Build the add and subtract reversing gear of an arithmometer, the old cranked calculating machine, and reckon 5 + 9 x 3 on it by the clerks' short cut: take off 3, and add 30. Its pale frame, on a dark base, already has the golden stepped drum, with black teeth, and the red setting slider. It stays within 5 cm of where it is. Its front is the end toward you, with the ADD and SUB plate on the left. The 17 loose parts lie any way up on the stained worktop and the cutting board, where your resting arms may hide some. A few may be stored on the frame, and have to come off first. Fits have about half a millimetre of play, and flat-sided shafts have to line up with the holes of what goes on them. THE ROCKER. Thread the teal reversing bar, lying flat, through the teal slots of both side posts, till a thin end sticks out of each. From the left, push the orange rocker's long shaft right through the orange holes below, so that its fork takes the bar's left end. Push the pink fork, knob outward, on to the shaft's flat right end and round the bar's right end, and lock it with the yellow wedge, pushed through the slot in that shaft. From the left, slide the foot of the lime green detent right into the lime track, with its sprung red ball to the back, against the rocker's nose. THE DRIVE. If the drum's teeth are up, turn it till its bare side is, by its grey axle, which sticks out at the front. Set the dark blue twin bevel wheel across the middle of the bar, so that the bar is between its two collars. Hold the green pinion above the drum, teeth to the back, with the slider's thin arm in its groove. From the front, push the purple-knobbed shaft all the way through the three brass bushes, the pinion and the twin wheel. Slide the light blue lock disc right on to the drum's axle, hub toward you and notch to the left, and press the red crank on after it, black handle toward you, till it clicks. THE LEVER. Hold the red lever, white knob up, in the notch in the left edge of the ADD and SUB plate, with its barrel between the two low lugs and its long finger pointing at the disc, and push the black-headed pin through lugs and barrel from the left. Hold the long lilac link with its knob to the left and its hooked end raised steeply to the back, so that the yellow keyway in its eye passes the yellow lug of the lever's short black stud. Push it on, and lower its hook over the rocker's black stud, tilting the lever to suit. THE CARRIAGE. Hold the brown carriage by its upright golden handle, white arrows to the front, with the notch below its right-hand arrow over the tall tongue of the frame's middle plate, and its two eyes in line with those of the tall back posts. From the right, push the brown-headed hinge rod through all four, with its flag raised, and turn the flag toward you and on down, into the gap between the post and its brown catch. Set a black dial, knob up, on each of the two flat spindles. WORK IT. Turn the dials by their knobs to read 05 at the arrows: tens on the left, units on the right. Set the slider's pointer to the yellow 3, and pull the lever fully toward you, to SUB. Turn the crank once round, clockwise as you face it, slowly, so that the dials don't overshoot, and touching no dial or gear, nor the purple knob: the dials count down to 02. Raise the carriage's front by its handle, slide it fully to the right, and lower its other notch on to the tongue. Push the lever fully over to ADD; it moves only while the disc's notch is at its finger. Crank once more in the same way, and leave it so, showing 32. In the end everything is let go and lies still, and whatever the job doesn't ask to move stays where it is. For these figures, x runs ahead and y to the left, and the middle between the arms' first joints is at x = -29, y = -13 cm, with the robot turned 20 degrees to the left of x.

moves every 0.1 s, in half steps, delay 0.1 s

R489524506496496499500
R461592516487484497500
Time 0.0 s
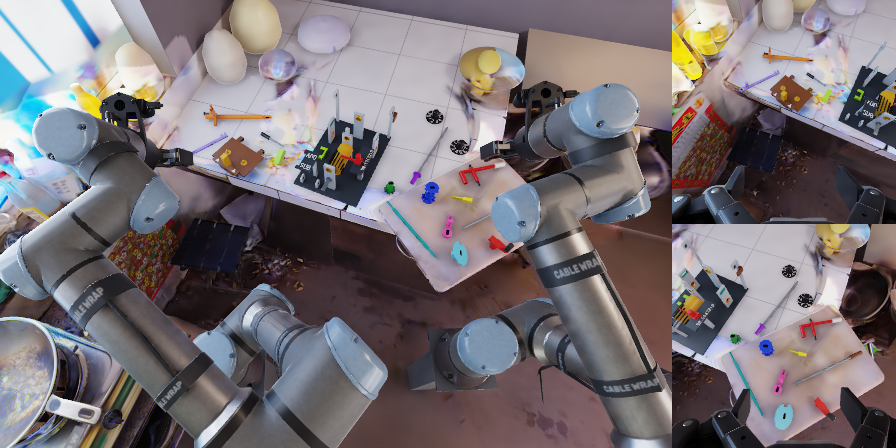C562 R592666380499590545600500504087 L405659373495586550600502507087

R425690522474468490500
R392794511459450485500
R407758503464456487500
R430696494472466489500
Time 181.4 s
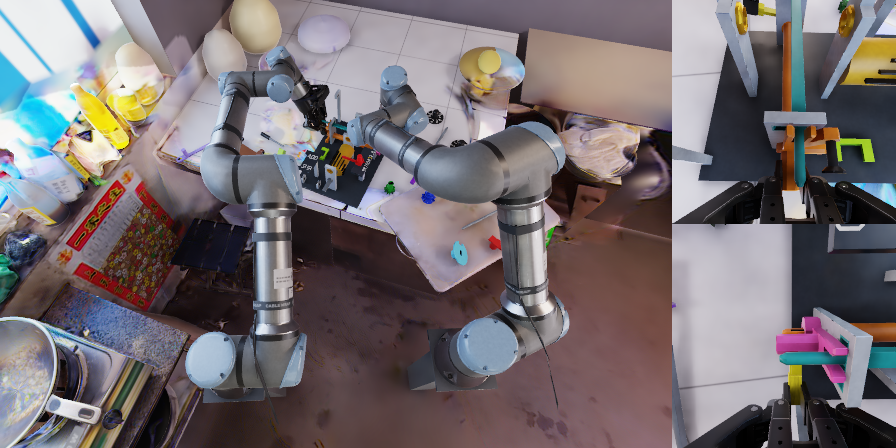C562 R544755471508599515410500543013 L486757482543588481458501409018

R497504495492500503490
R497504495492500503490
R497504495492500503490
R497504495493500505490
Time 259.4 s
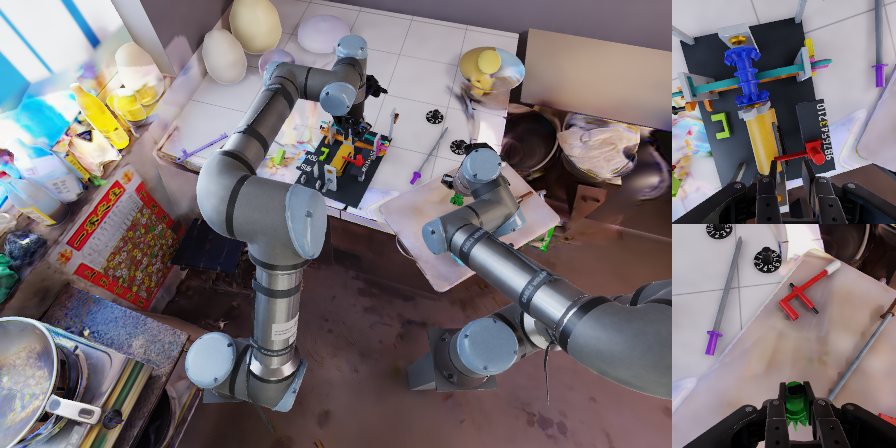C562 R590731398517591537590500457020 L511723442500600497579498438028

L722618485499488501500
L743632467499486501500
L696610468500490500500
L700616455500490500500
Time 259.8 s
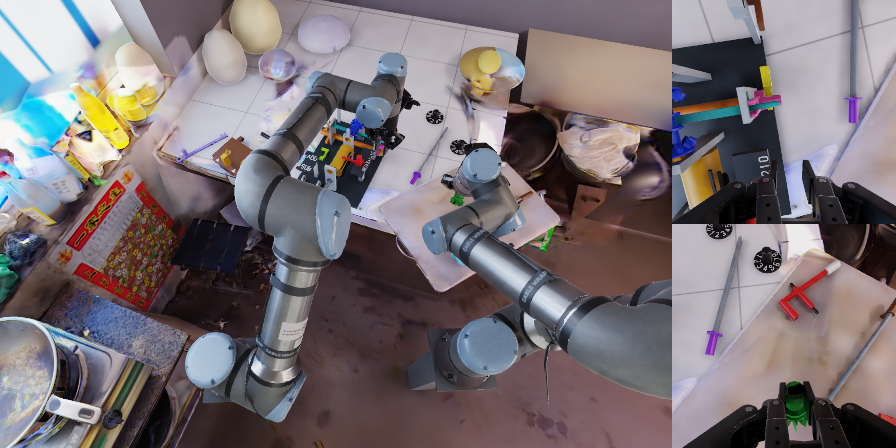C562 R590731398517591537590500457020 L536736440499600496582498442028

L676606453500490500500
L643588456500492500500
L601564467
L561540479
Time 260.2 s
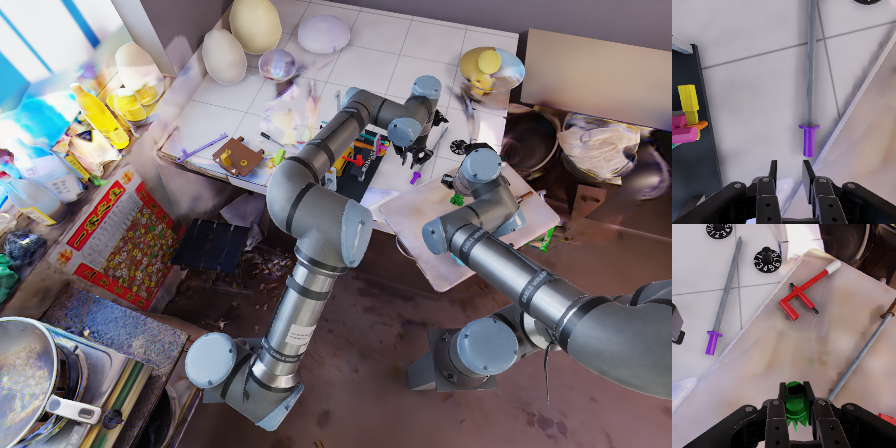C562 R590731398517591537590500457020 L556747436500600496584498445028

L532522491
L514512496
L506506500
hold
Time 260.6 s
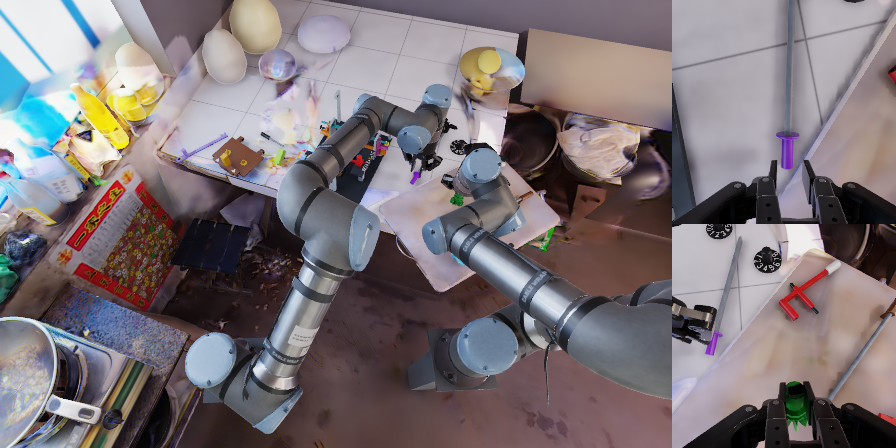C562 R590731398517591537590500457020 L564752433500600496585498447028

L496498502
L495496503
L495496503
L495496503
L496496502
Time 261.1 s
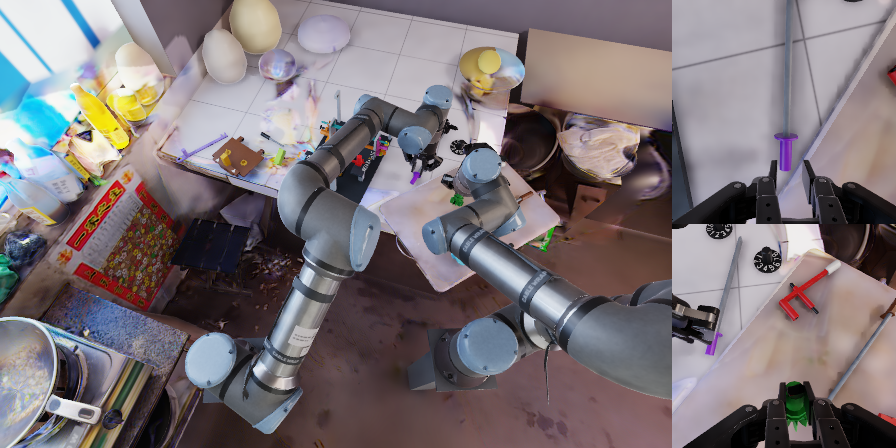C562 R590731398517591537590500457020 L564753433500600496585498447028

L497496500
L499496499
L500496500
hold
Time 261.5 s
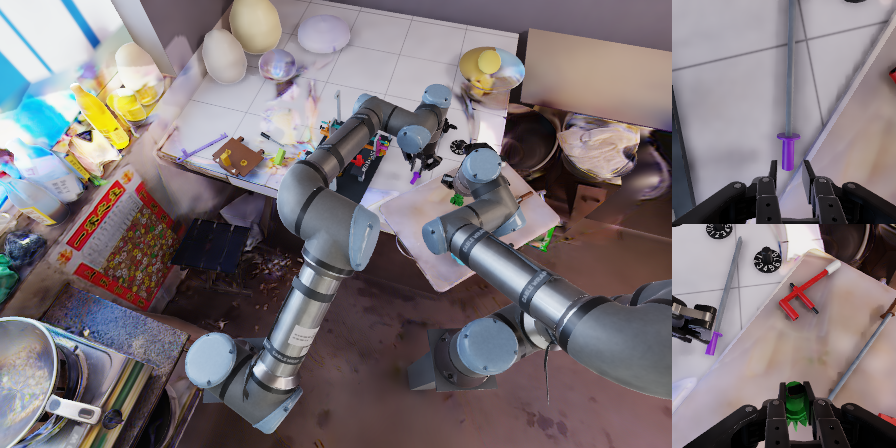C562 R590731398517591537590500457020 L564753433500600496585498447028

hold
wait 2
L501512499500500500509
L501524499500500500509
L501536499500500500509
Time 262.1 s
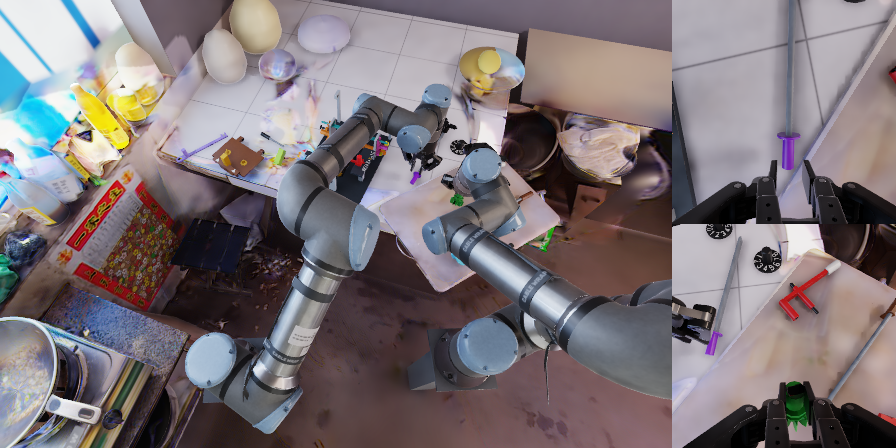C562 R590731398517591537590500457020 L564752433500600496585498447028

L500546497500500500509
L500552497
L501556496
L500546497
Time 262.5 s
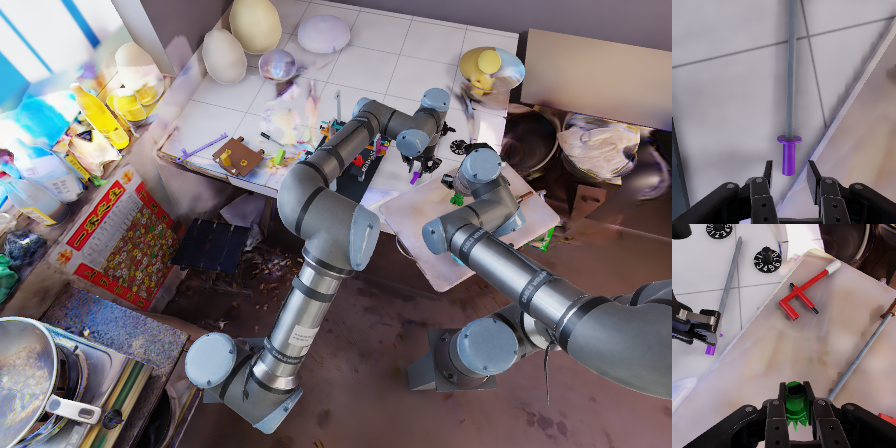C562 R590731398517591537590500457020 L564756433500600497585498447037

L501544496
L500542497
L500532497
L501524499
